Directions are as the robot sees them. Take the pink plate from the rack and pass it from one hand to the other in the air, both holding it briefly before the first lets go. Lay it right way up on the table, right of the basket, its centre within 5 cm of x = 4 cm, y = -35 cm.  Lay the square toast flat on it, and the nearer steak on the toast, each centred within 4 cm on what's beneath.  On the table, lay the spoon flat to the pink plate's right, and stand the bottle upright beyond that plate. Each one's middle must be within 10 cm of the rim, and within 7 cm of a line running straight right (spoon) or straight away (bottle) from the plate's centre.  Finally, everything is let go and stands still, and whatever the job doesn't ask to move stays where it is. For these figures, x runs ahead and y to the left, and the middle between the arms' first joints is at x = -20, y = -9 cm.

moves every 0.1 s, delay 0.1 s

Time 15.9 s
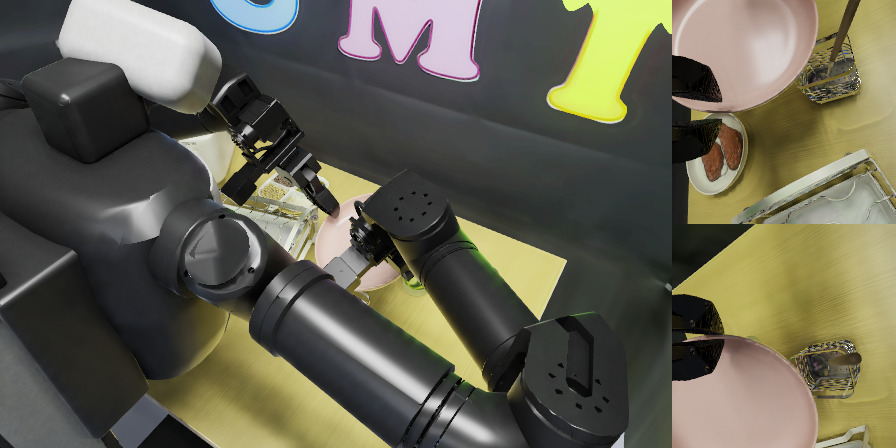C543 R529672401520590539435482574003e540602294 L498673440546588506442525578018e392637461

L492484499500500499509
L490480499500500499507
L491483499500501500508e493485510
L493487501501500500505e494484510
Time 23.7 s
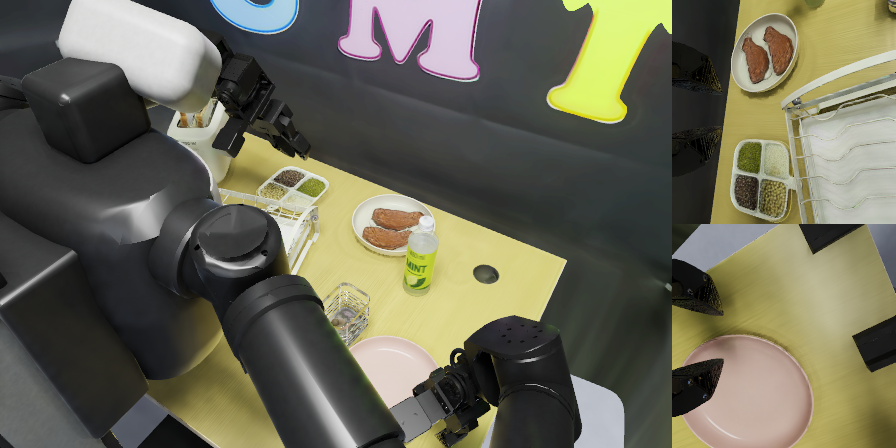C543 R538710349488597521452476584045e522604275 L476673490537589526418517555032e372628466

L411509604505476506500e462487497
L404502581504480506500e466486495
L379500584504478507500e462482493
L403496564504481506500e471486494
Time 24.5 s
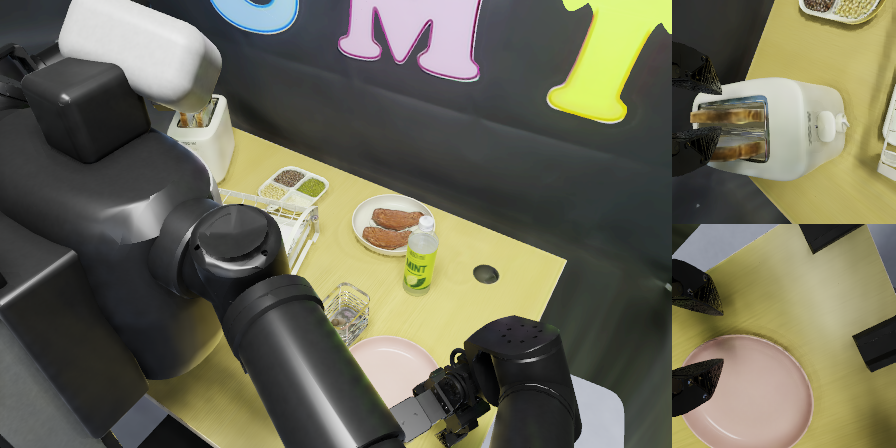C543 R538710349488597521452476584045e522604275 L408674549504588547400500508032e349618463

hold
hold
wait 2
L500507508500499499500e504502501
L502523523501497499500e518506507
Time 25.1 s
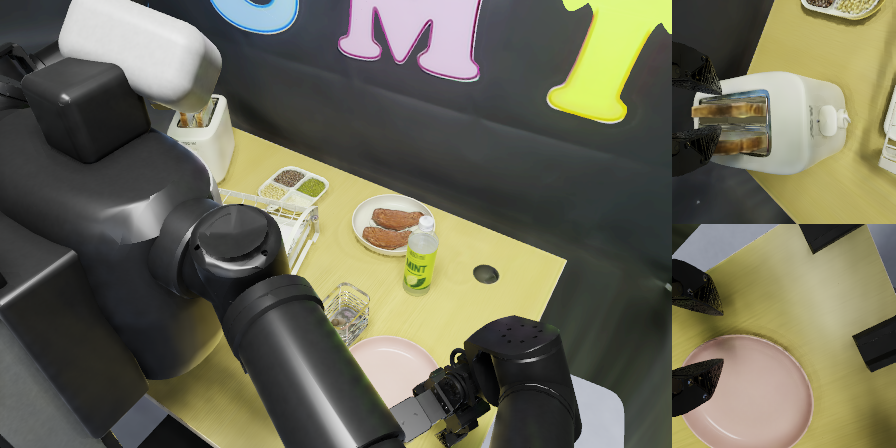C543 R538710349488597521452476584045e522604275 L407675551504588547400500507032e351618464

L502536531500497500500e530507511
L503532522e528505509
L501514509e514502505
L500502502
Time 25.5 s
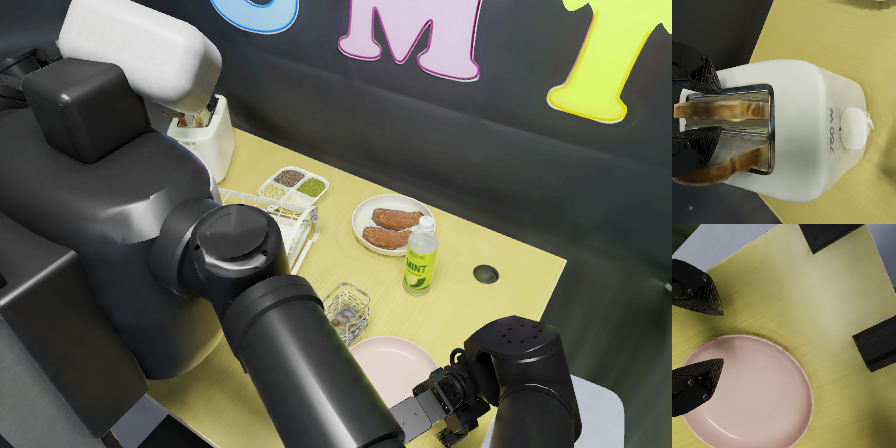C543 R538710349488597521452476584045e522604275 L407685559503588547400500505032e358620466

hold
hold
hold
L500500501500499501468
L500500501500499501468
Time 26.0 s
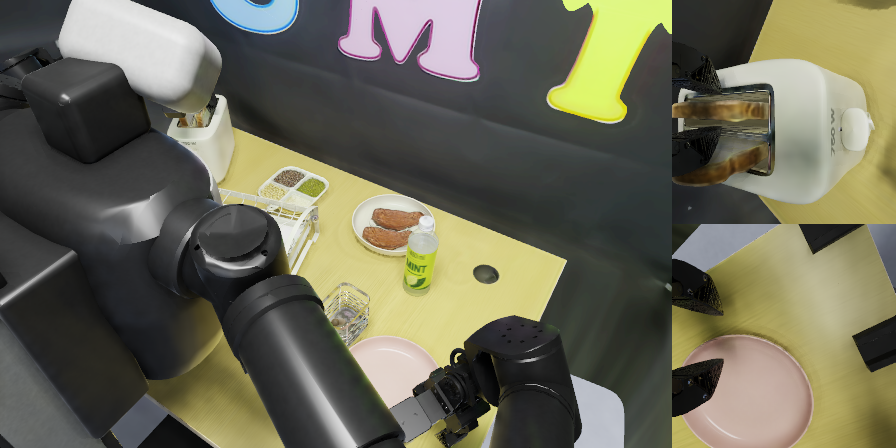C543 R538710349488597521452476584045e522604275 L407686560502588547400500505027e358620466

L500500500500500500478
L499500500500500500489
L499500500500500500489
L500500500500500500489
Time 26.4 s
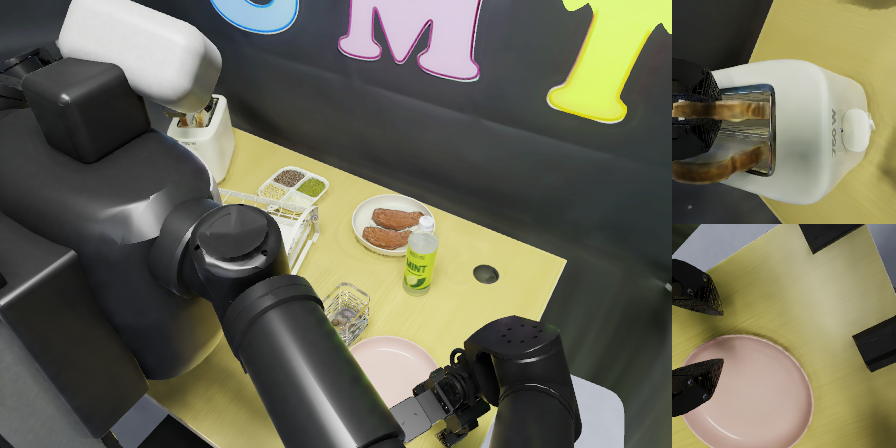C543 R538710349488597521452476584045e522604275 L407686560502588547400500504012e359619467

L500492500
L500483500
L501468501
L501459502
L501455503
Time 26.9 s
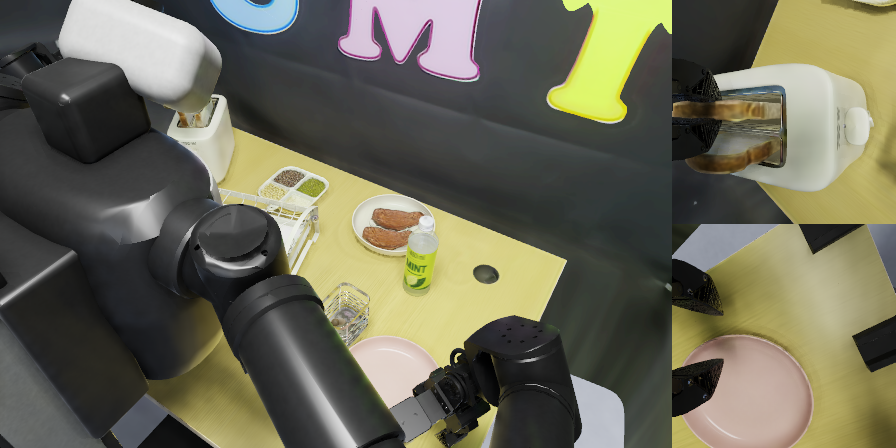C543 R538710349488597521452476584045e522604275 L407676559501589546400499504012e359616467

L501456502
L500456502
L500456502
L502464502
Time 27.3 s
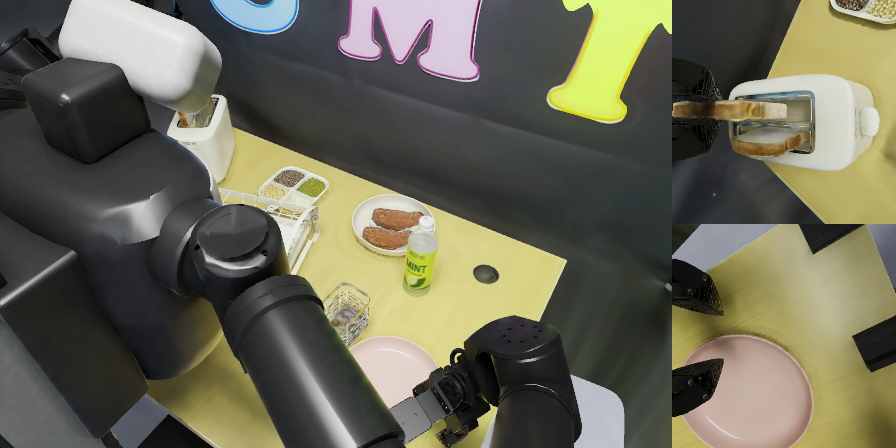C543 R538710349488597521452476584045e522604275 L407661559501589547400499504012e360611469

L503474502
L502487501
L502495500
hold
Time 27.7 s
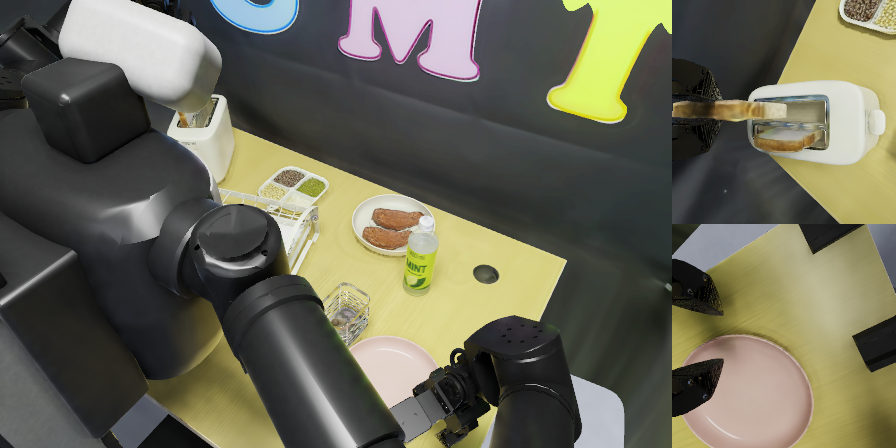C543 R538710349488597521452476584045e522604275 L407652560502588547400500504012e362608470

hold
hold
L515503495499502498490e503503500
L551510479496507492490e509512500
L596519452492515485490e518524499
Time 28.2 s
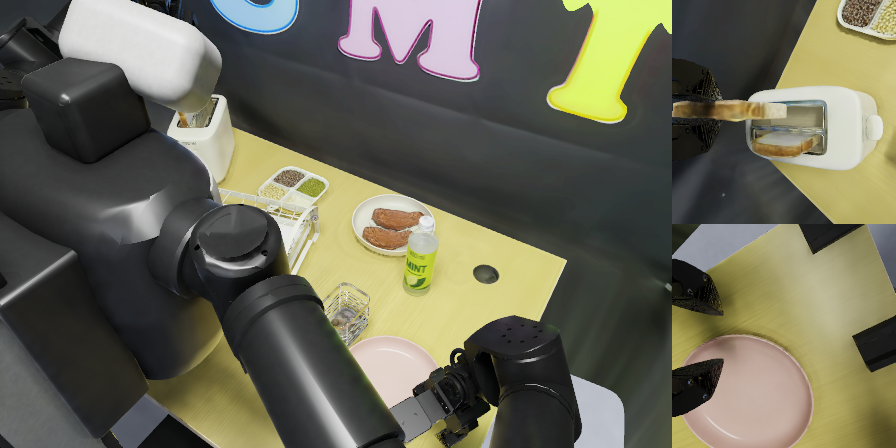C543 R538710349488597521452476584045e522604275 L412653558506589546400503506012e363609470

L630523420486521478490e525536497
L583514443490514485490e516525497
L585509423487514483490e517530493
L611498377476519473490e523545485
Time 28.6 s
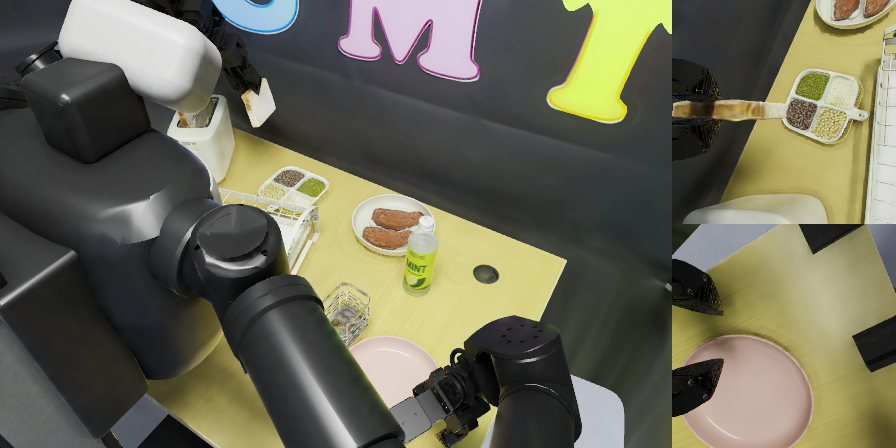C543 R538710349488597521452476584045e522604275 L456659529540589524409534525012e371622468

L581501403482517482490e520534488
L561488400480514482490e517535483
L565462364468517474490e519547473
L543475398478515482490e515535479
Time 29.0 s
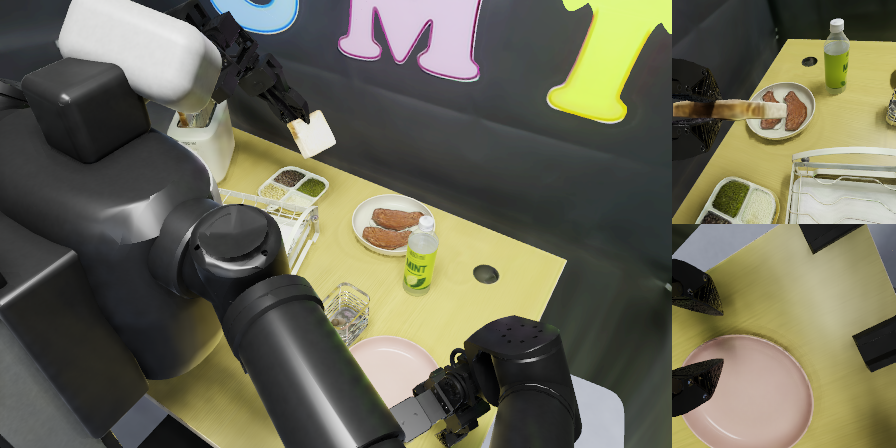C543 R538710349488597521452476584045e522604275 L491652477568569478435572526012e379636462

L522466414478512485490e512531476
L516442399470513481490e513537468
L506438395469515480490e514539462
L494449430476511485490e508529469
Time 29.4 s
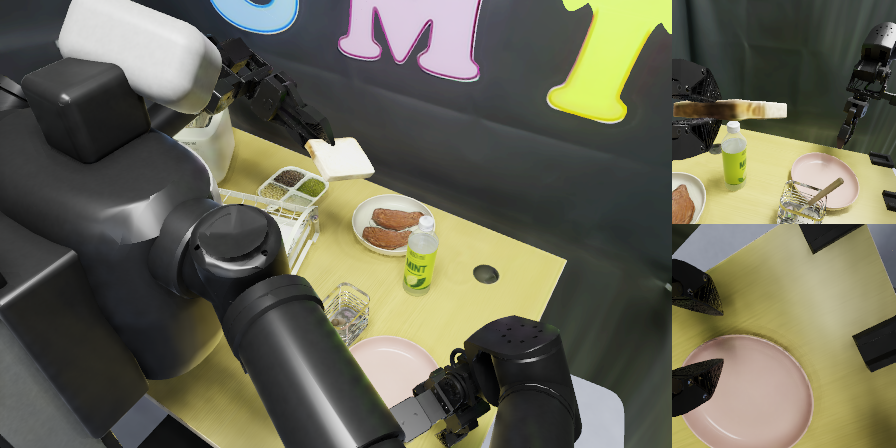C543 R538710349488597521452476584045e522604275 L497635443574542448455589508012e384649452

L493468463486506492490e505516481
L497487487495502497490e502506492
L499496498
hold
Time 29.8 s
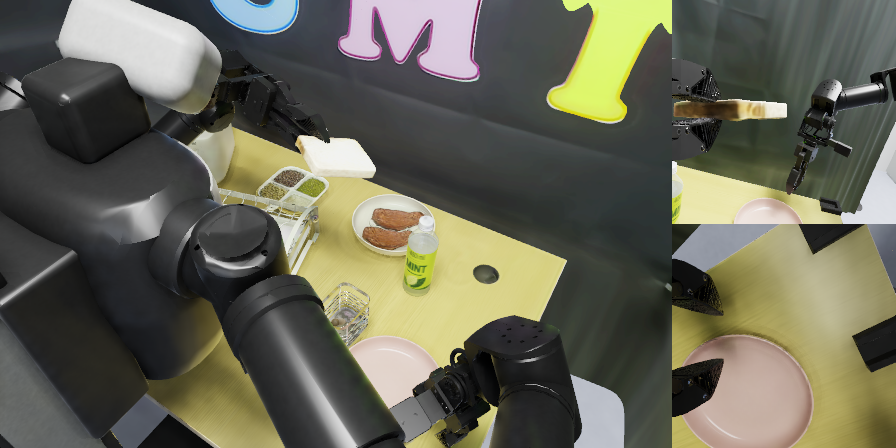C543 R538710349488597521452476584045e521604274 L495624429573524436465593495012e386656445

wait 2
R493496510504501503500e498502499
R473484535513504510500e494506497
R450462568526508519500e489512494
R438434591536511527500e485518493
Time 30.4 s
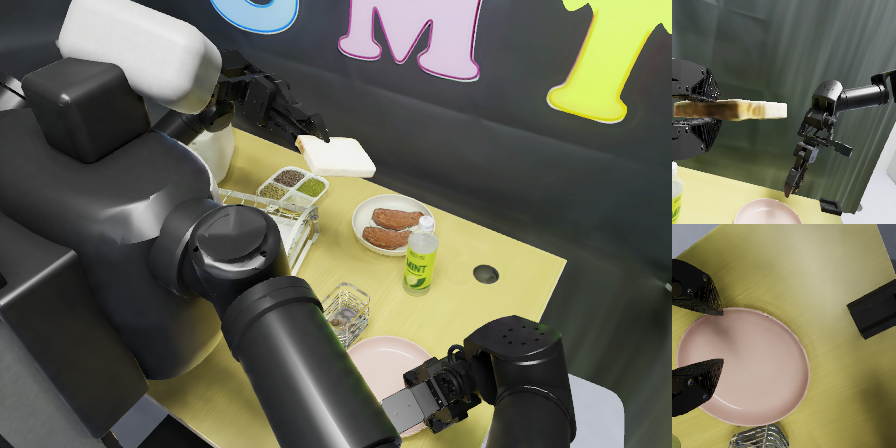C543 R527702364475588541463453580045e519607273 L495624429573524436465593495012e386656445

R440406598542512532500e484524494
R453382592545513533500e483527496
R469371573544513533500e483528498
R486377549539511530500e486526500
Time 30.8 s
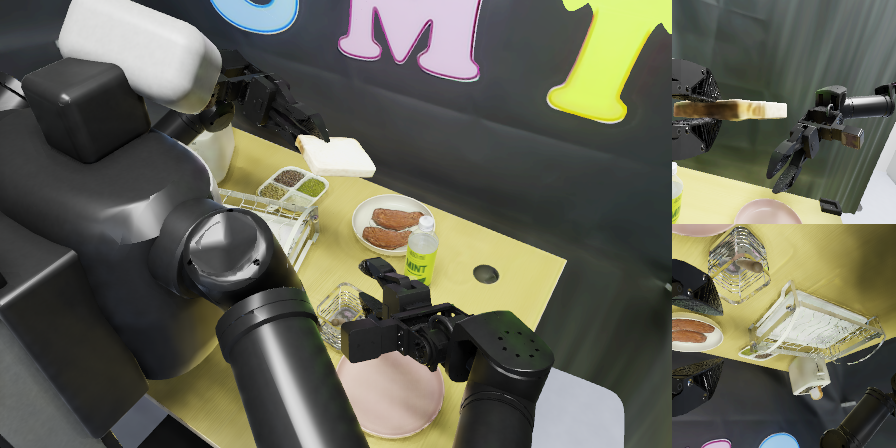C543 R507655401458527587511407535045e513615272 L495624429573524436465593495012e386656445

R498401528530508523500e490521502
R502440513518505514500e494514502
R501476505508502505500e497506501
R500495501
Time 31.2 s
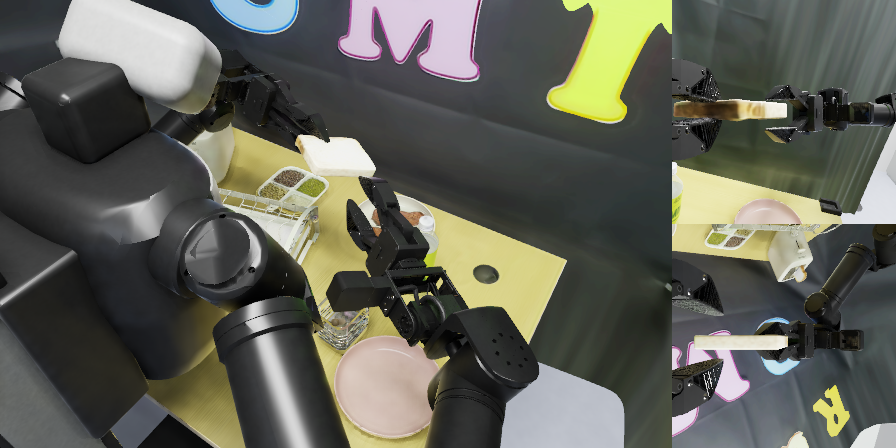C543 R507627408463491593535406505045e509622272 L495624429573524436465593495012e386656445

hold
hold
hold
R494497511e507501504
R484494529e518503512
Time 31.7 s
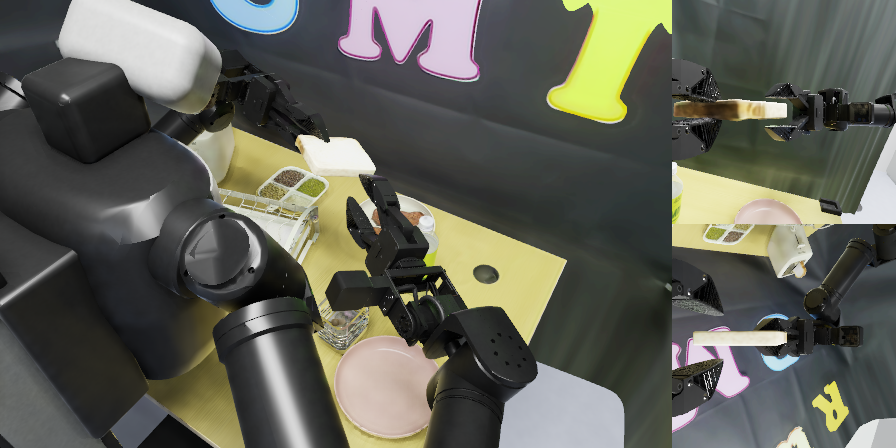C543 R507627410465491593535406505045e511622273 L495624429573524436465593495012e386656445

R478492531e521503514
R484493514e511502508
R494497503
hold
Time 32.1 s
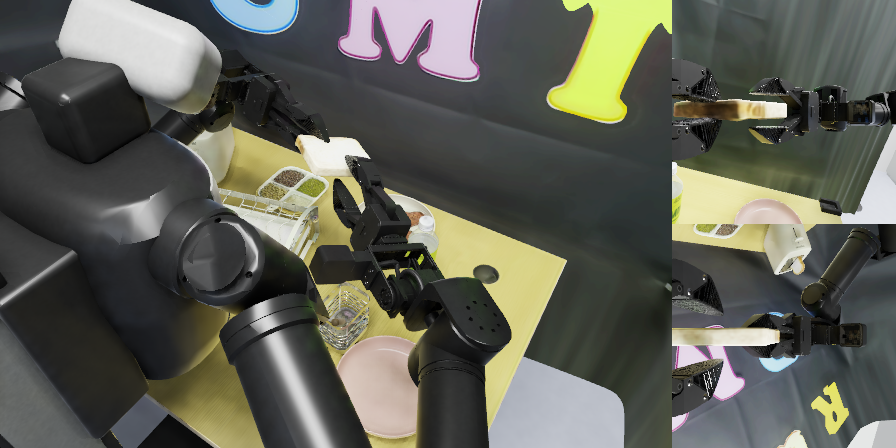C543 R501625417464491593535406505045e515623276 L495624429573524436465593495012e386656445

hold
hold
R500500501499500500460
R500500500499500500460
R500500500500500500464
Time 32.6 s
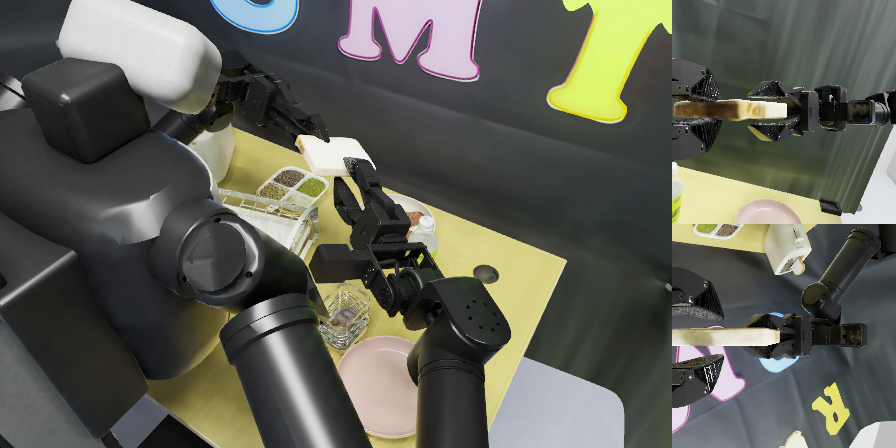C543 R501625418464492593535406505026e515623276 L495624429573524436465593495012e386656445

R500500500500500500483
R500500500500500500488
R501500500500500500489
R501500500500500500488
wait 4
L500500500500500500525
L499500501500500500525
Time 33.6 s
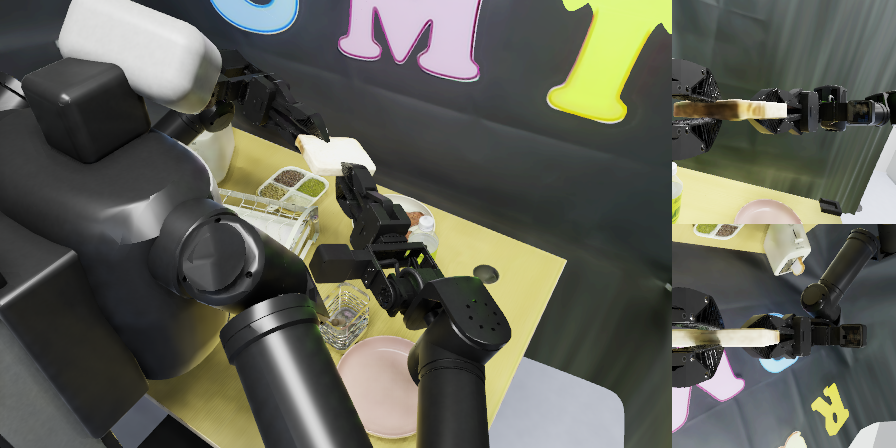C543 R501625418463492593535406505012e515623276 L495624429573524436465594495015e386656445

L497499503500500500520
L494498505500500500508
L487495512
L480492518
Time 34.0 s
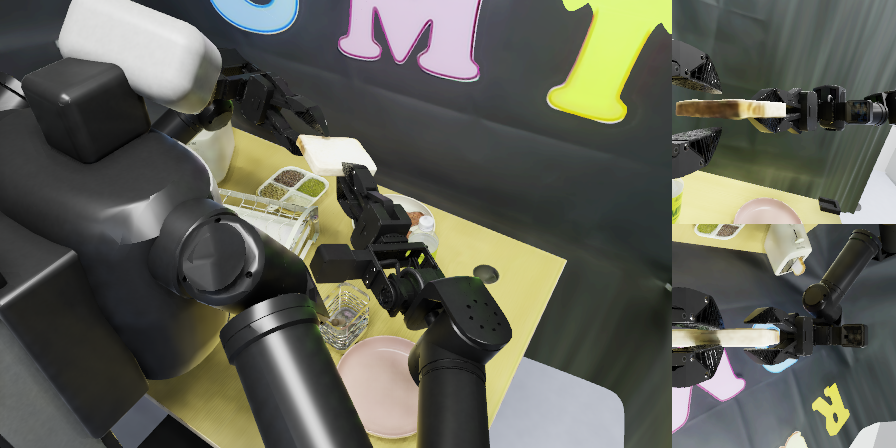C543 R502626418464492593535406505012e515623276 L493624430572524435465593495035e385656445

L476489524
L476488525
L482491519
L483485517
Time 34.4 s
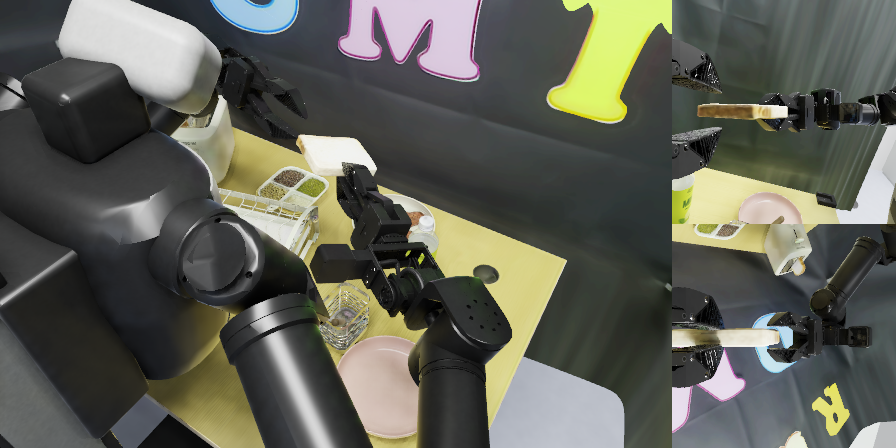C543 R502625418464492593535406505012e515623276 L484620438572524435465593495035e379653449

L480477519
L484476518
L490480512e490485513
L495489505e492490509
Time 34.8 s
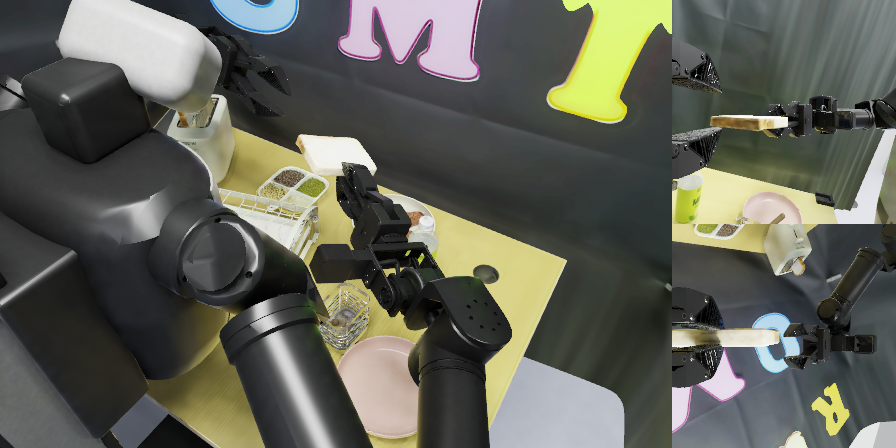C543 R501625418463492593535406505012e515623276 L477612444573524435465594495035e376649453

L498497503
L500499500
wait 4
R503507499499500499490e500498499
R511525495495501494490e502491497
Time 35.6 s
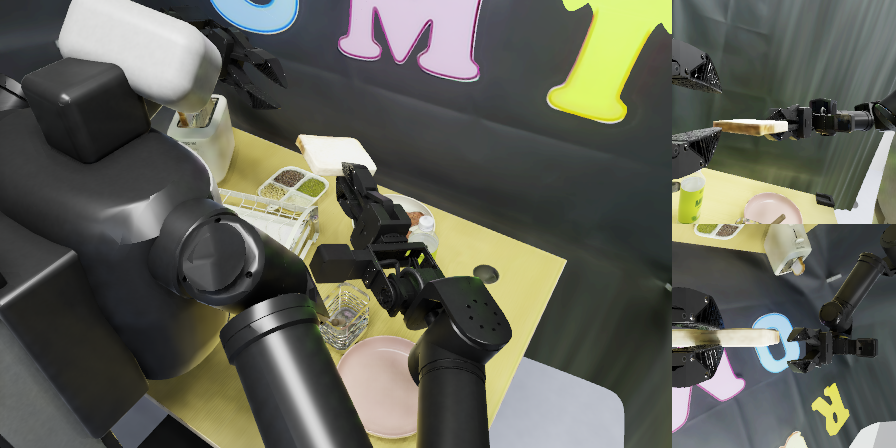C543 R502626417463492593534406505012e516621275 L477610446573524436465593495035e374646455

R521551488490502488490e505480495
R531570479486502483490e508472495
R537584467481500480490e511468497
R540590455479497478490e513466500
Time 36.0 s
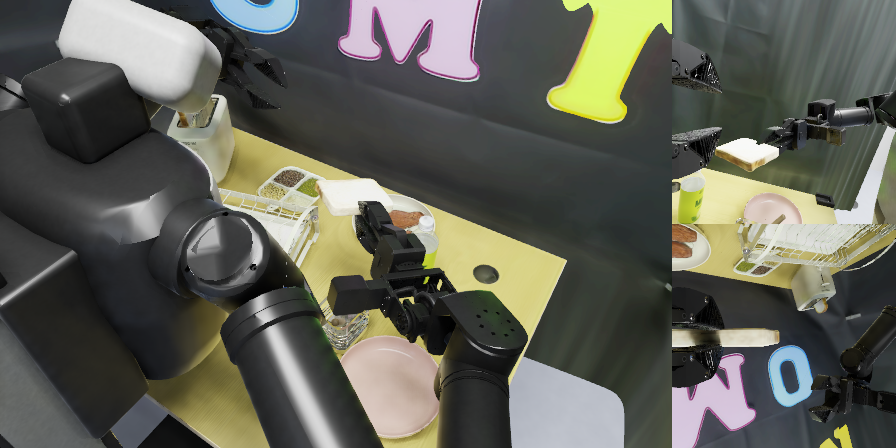C543 R511648411465513593516403519012e518615275 L477610446573524436465593495035e374646455

R541589445478494479490e516468505
R540583439478492481490e517471508
R537572438479491483490e516475510
R531557443482492487490e514481510
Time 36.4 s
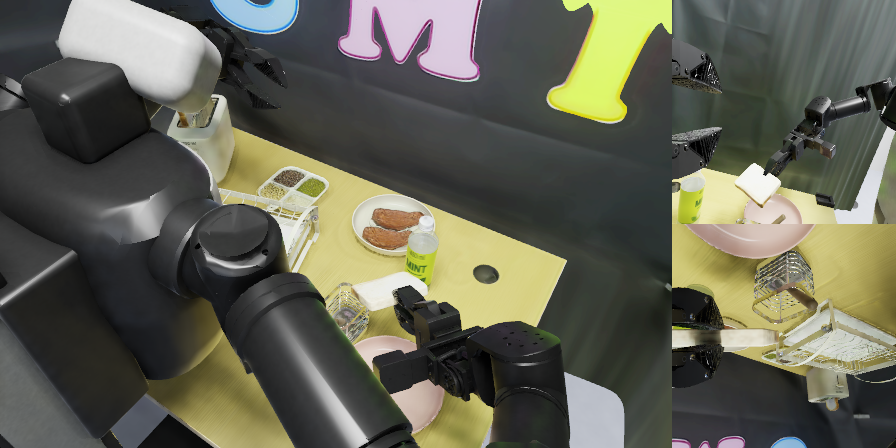C543 R527682389466549580484413547012e524603276 L477610446573524436465593495035e374646455

R523541454486493491490e511487509
R513524470491496495490e507493506
R506509488496498498490e503497503
R501503497
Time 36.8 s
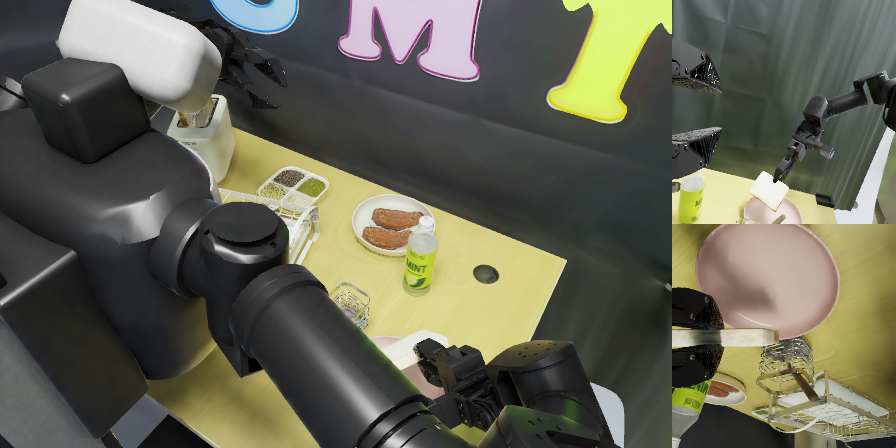C543 R534697373467566568471425559012e528598279 L477610446573524436465593495035e374646455

hold
hold
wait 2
R498506500e502501502
R492520501500501500490e506503506
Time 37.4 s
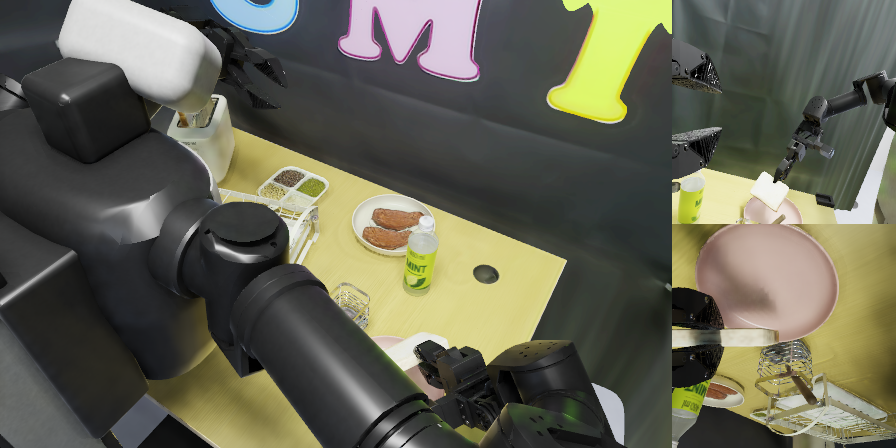C543 R535698374467566567470425559012e529598280 L477610446573524436465593495035e374646455

R480535500e510505510
R470542496e512507513
R469537493e511507512
R476524492e507505508
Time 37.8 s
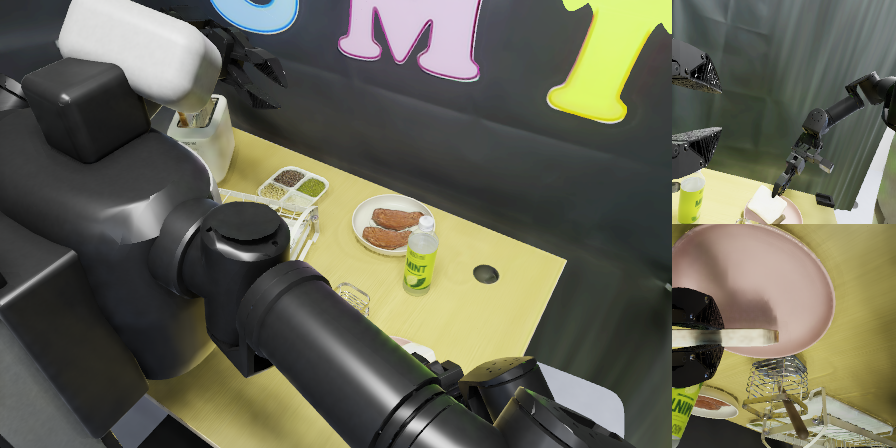C543 R529710374468566568470425558012e532599283 L477610446573524436465593495035e374646455

R487511495e503502504
R496503498
hold
hold
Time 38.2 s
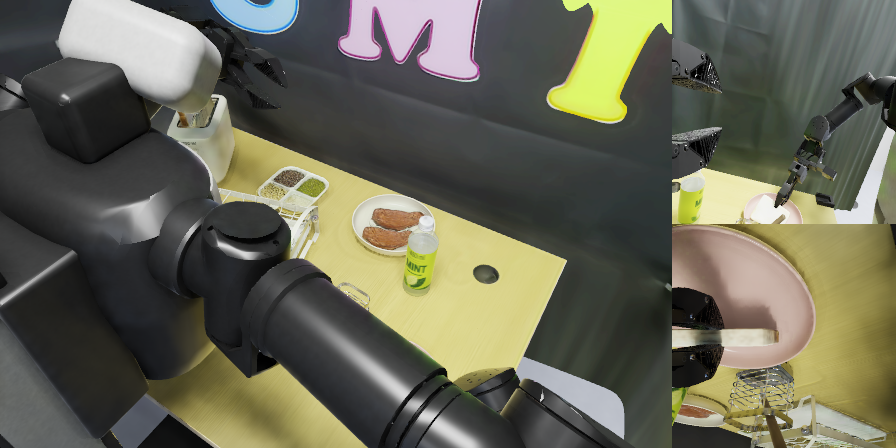C543 R524714373467566568470425559012e533600285 L477610446573524436465593495035e374646455

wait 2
R500501498499499500507
R500502497
R502503496497500498515
R503504494496500498515
R503503495496500498527
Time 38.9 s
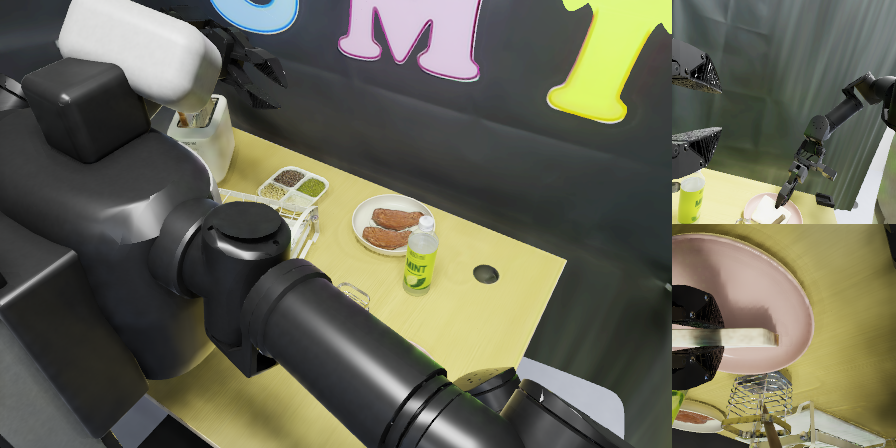C543 R524716371468569565469427561023e533600285 L477610446573524436465593495035e374646455

R503503495496500498521
R502502495496500498519
R503503494495500498511
R503495496497500499508
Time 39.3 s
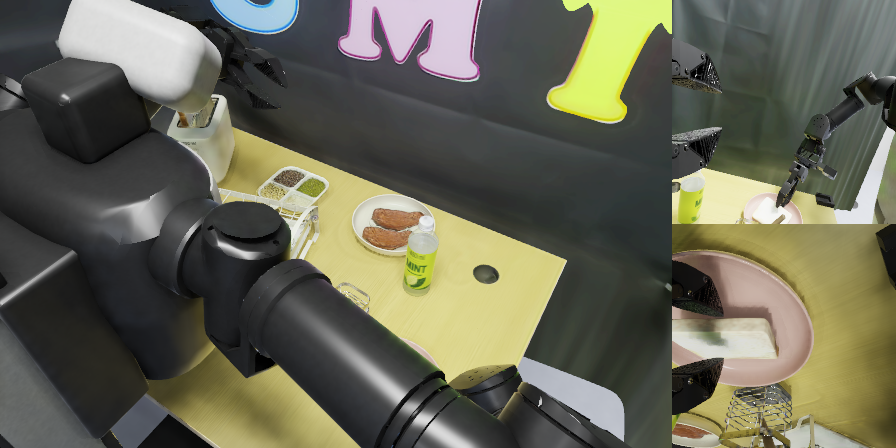C543 R526718368470574560467433566047e532599283 L477610446573524436465593495035e374646455

R502487497
R503485498499501499500
R503490500
R502489501
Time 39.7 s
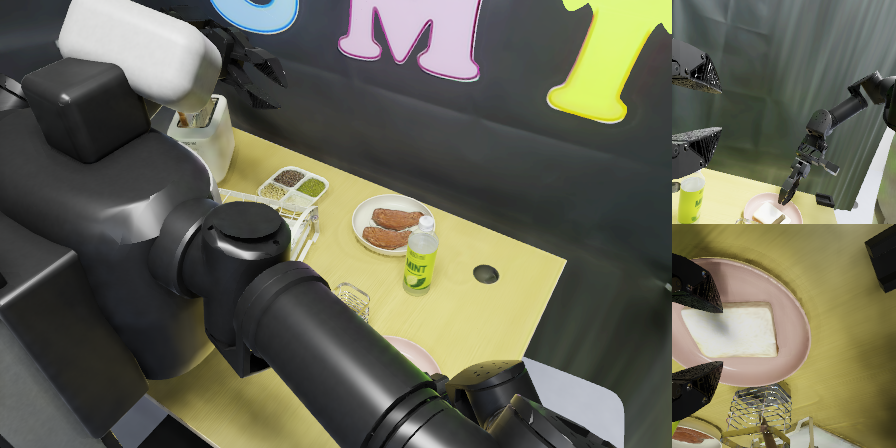C543 R526714367471576558466435568051e529598281 L477610446573524436465593495035e374646455

R501486500
R502484501
R503484501
R503484500
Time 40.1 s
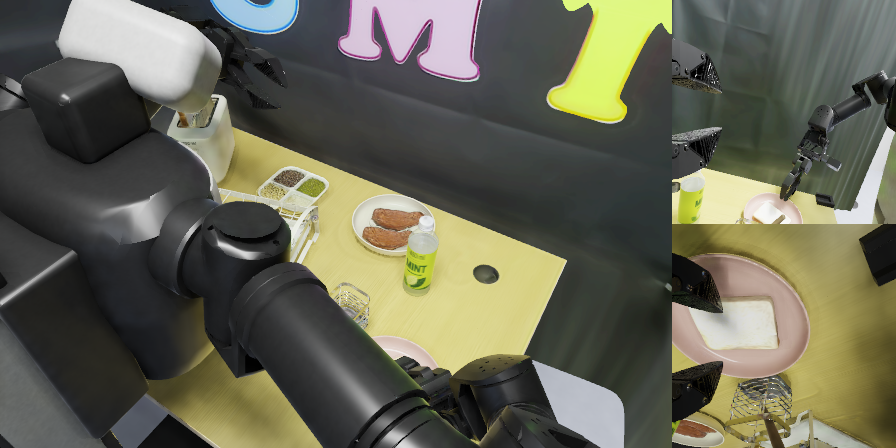C543 R526709366471576558467435568051e527597278 L477610446573524436465593495035e374646455

R503483501
R502488501
R502488501
R501486499
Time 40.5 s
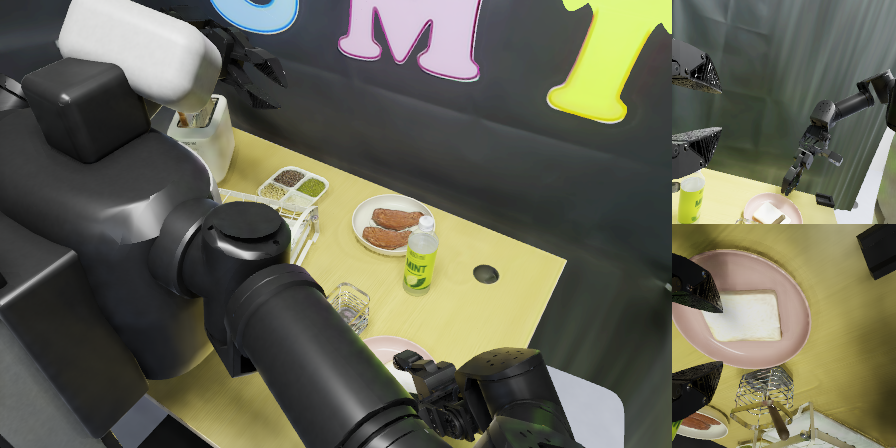C543 R527704366471576559467435568051e524595276 L477610446573524436465593495035e374646455

R502484500
R502490500
R501496500
hold
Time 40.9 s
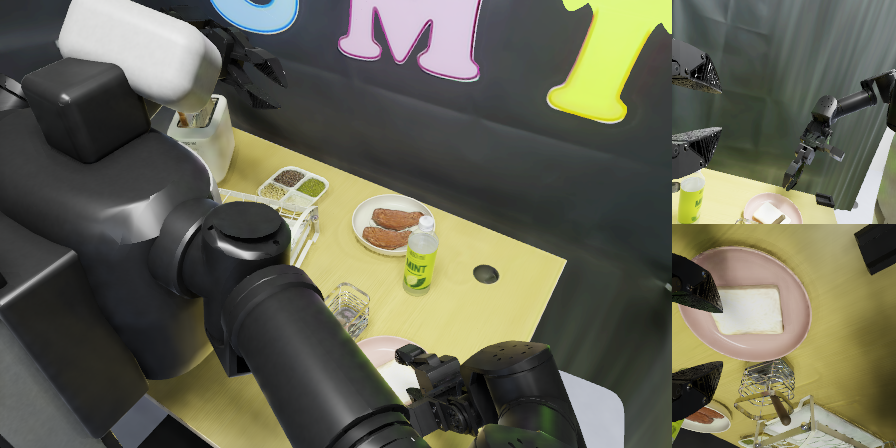C543 R528699366471575559466434568051e523594275 L477610446573524436465593495035e374646455

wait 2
R502500501e502500501
R510503506499500498500e507502505
R520507514498500496500e514504511
R531509523497501494500e521506518
R540510532496502492500e526507524
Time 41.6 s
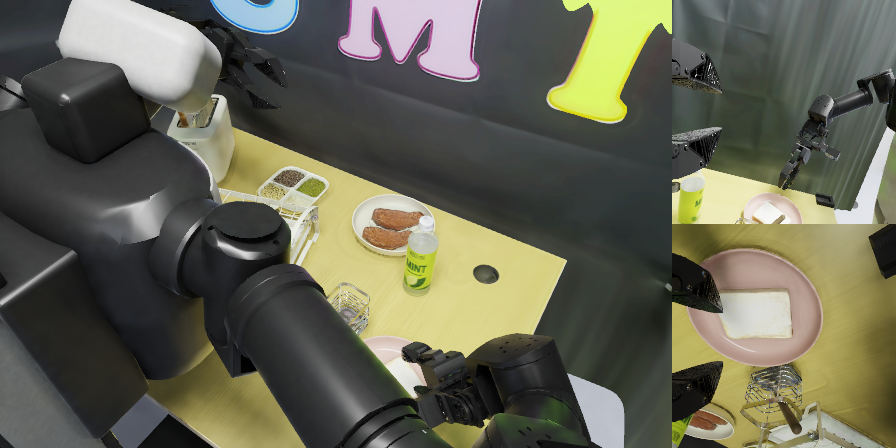C543 R534702370475579556464439570051e528596279 L477610446573524436465593495035e374646455

R546510540496503490500e530508531
R549509548496503490500e532509538
R549509553495504490500e533511545
R550507561495505490500e531511552
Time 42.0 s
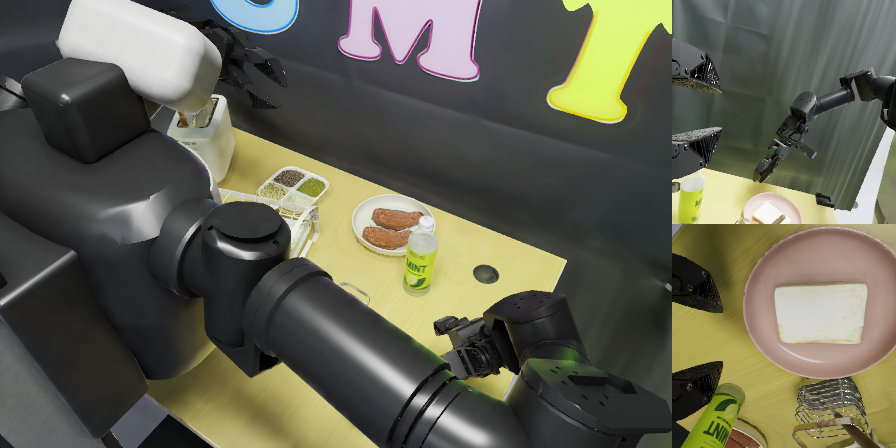C543 R552706386488585552460448576051e538599292 L477610446573524436465593495035e374646455

R545504568494506490500e528512558
R539500573494507490500e524511563
R531494577495507492500e519509567
R522491578495509493500e512508569
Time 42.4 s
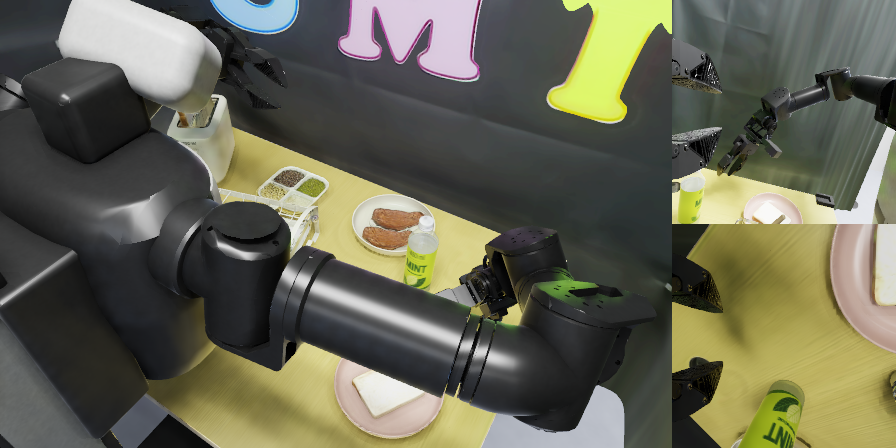C543 R570708413505590543462461584051e549604316 L477610446573524436465593495035e374646455

R511488578495510494500e506508570
R498486576495509496500e499506571
R488484571495509498500e493505569
R478484564494509500500e487503565
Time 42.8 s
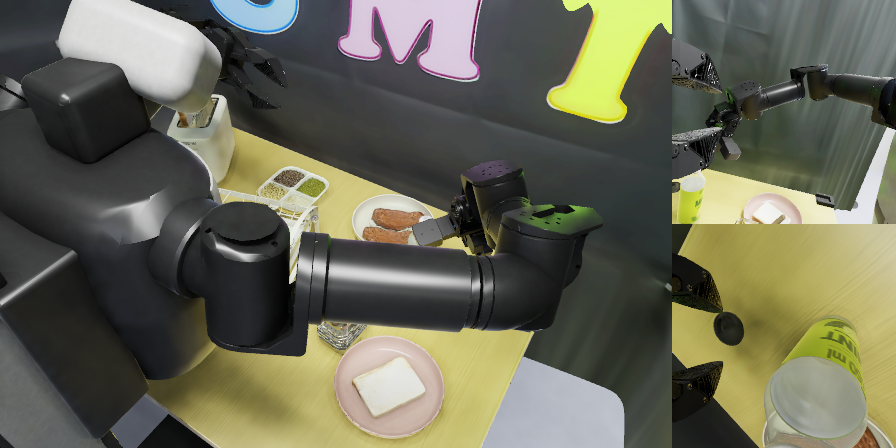C543 R573705442517593533473472592051e551607344 L477610446573524436465593495035e374646455

R469484557494509501500e482502561
R463484549494508502500e479501555
R458485541494507503500e477500548
R459486533495507503500e477499541
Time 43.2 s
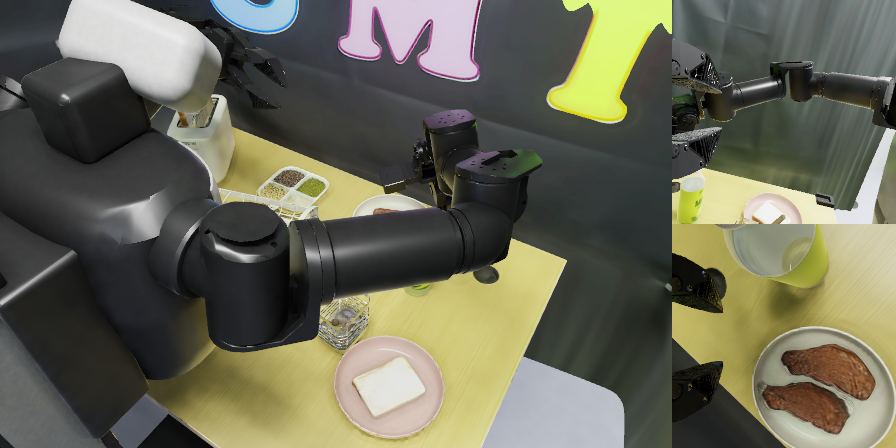C543 R559700463518596520486482597051e544608368 L477610446573524436465593495035e374646455

R461488526495505504500e478499534
R467490519495504503500e481499527
R476492514497503502500e486498519
R485494508e492498510
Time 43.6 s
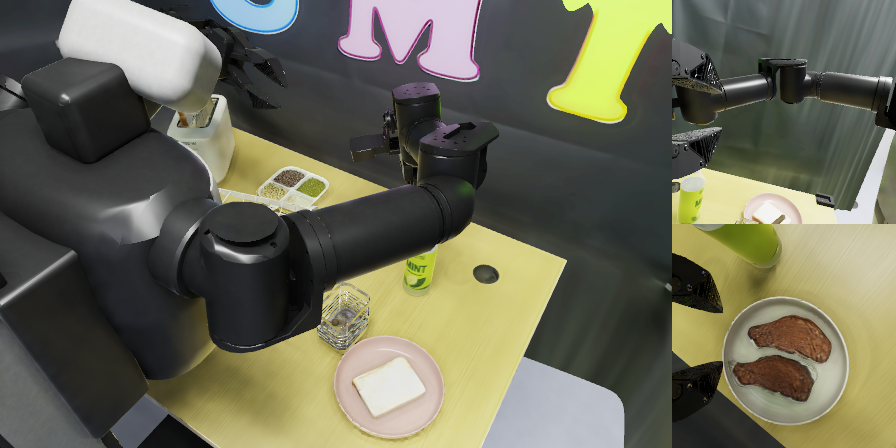C543 R544696472514598511494489599051e536608381 L477610446573524436465593495035e374646455

R497496504e497498503
R500497502
R500498502
R500498501
R500498501
R500498501
hold
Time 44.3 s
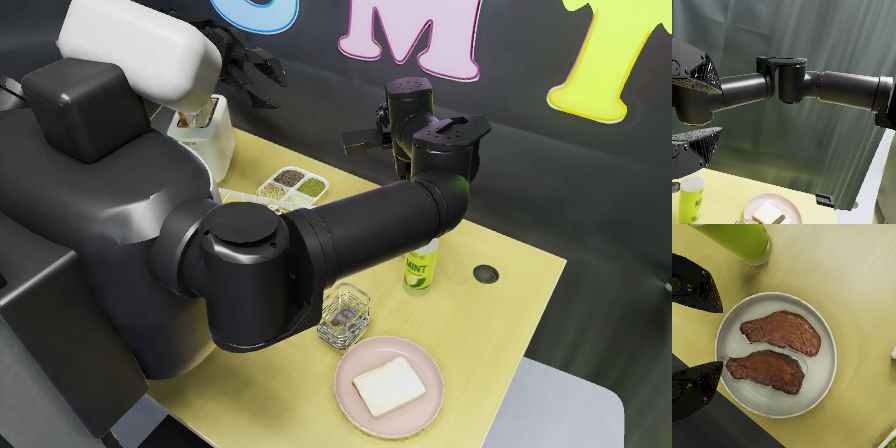C543 R542695473514598511495490599051e534608383 L477610446573524436465593495035e374646455

hold
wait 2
R501507501500501500500e497504503
R502526503e490513508
R503549503499501501500e482525513
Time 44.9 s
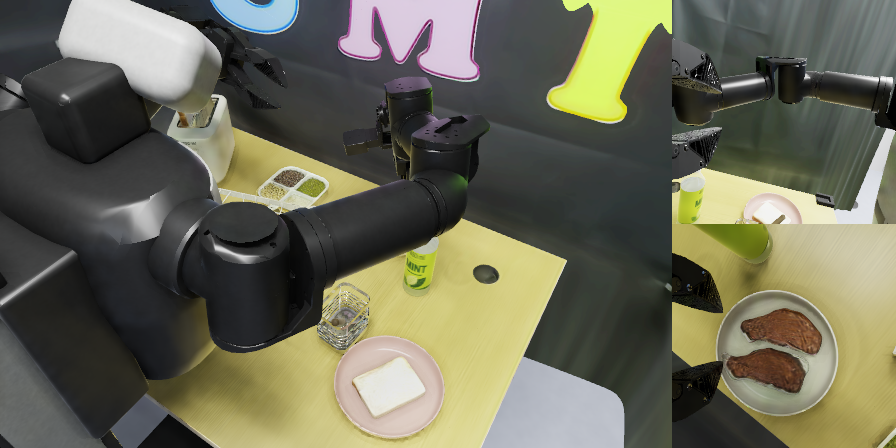C543 R542698475514598512496489599051e531611385 L477610446573524436465593495035e374646455

R503565498e475533515
R502566494499502500500e473534512
R501557491e476529508
R499538491e483519505
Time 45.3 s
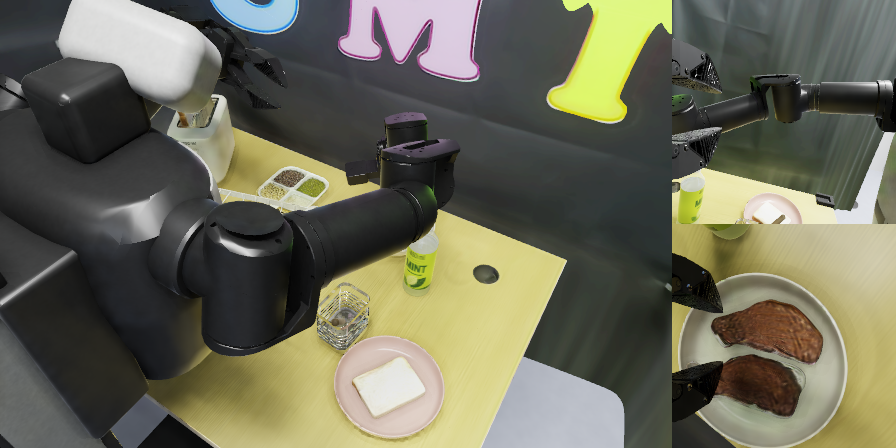C543 R543719475513598511497489599051e524619389 L477610446573524436465593495035e374646455

R500517494e493508501
R500505498
hold
hold
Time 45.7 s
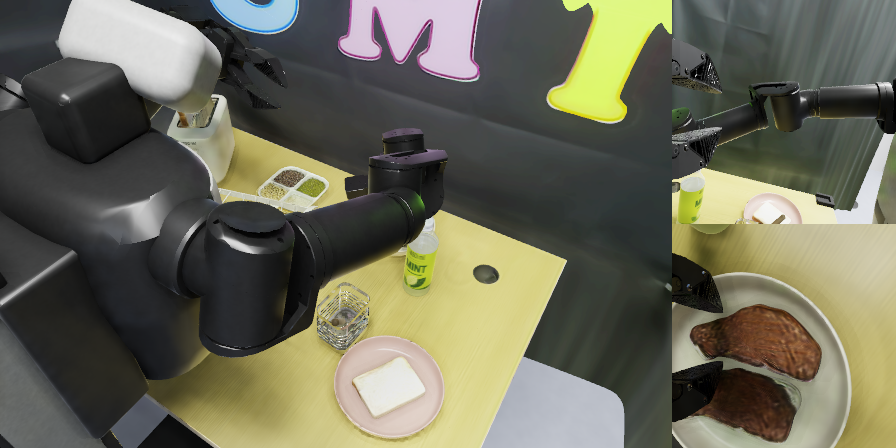C543 R543726474514598510497490599051e520623390 L477610446573524436465593495036e374646455

hold
hold
hold
hold
hold
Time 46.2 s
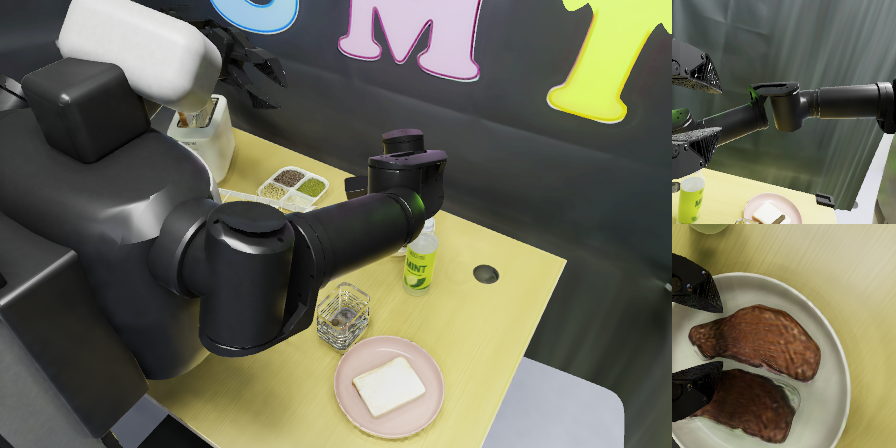C543 R543726473514599510497490599051e520624390 L477610446573524436465593495036e374646455

hold
R500500500500500500460
R500500500500500500460
R500500500500500500460
R500500500500500500460
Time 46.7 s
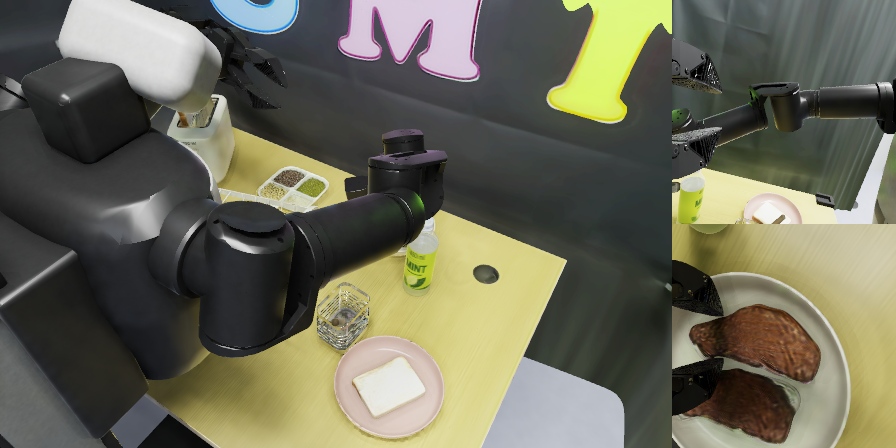C543 R543726473514599510497490599044e520623390 L477610446573524436465593495036e374646455

R500500500500500500460
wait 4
R502487503e504493500
R506454510500501500490e514477499
R512410518e525456496
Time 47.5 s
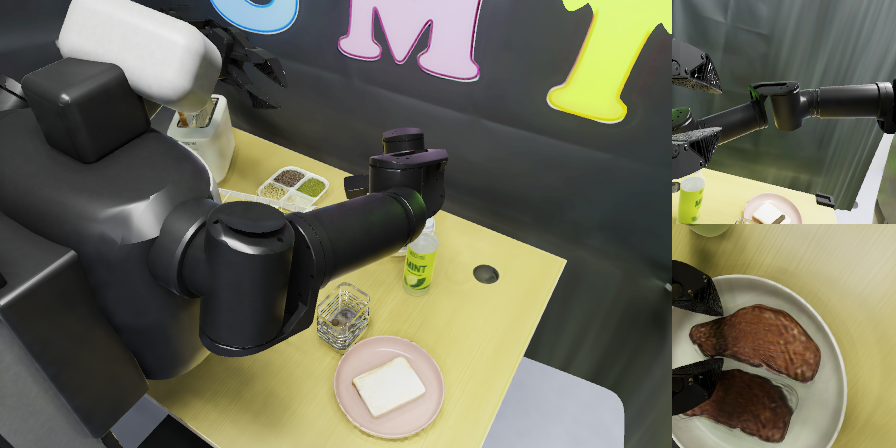C543 R542723473513599509497491600044e522621390 L477610446573524436465593495036e374646455

R511377520e530441491
R505368513e528437486
R500384503503499499490e521445484
R499422499e513464487
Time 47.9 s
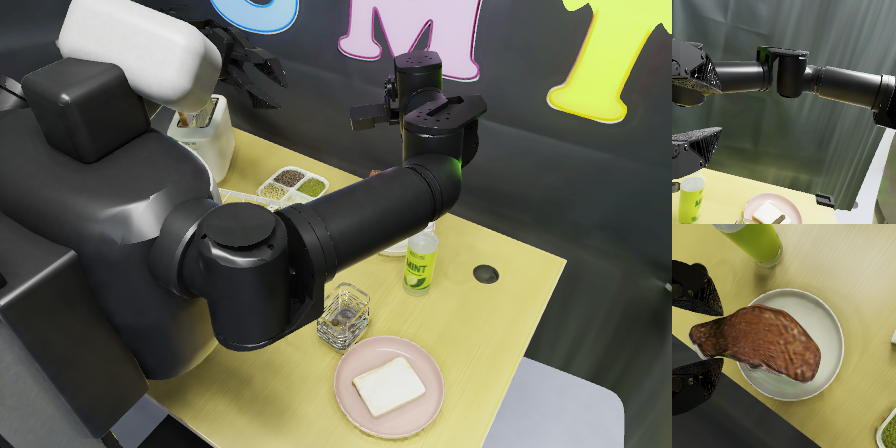C543 R545673477513599509498491600044e532601386 L477610446573524436465593495036e374646455

R500466500e505485494
R500492500
hold
R501498500
